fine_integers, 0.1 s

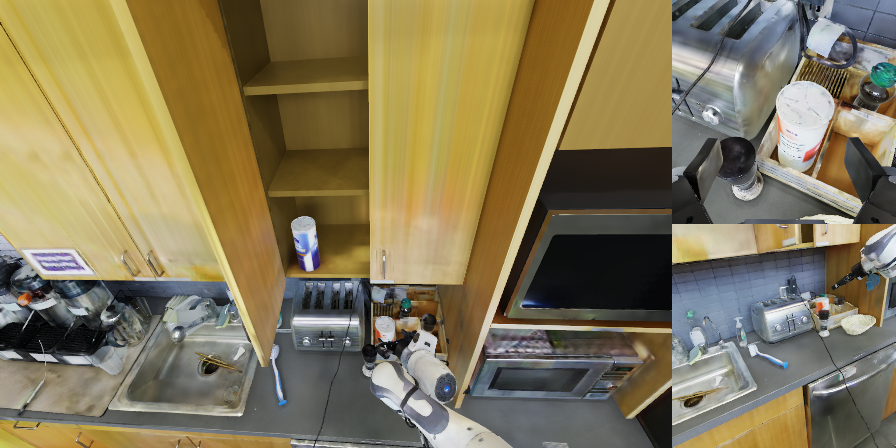R 655 -47 265, 78 32 -54, 39 -92 1, 87. Camera -2 37 1286, 79 9 -61, 6 -100 -7
65521,-4739,26484,-25543,-5299,-13993,8659

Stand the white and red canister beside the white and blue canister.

66811,-4994,23741,-25071,-5242,-14341,8736
